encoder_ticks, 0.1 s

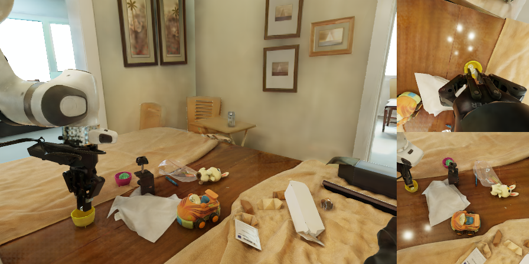R joints 2 5 25 -149 -4 145 10, 358 196 56, -11 -5 -99, -36 93 -1, 18. Camera 203 -447 417, 63 73 -27, 75 -66 -1
2075,2100,2338,358,2007,3702,2163,18

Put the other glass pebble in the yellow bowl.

2086,2119,2337,356,1974,3722,2206,0
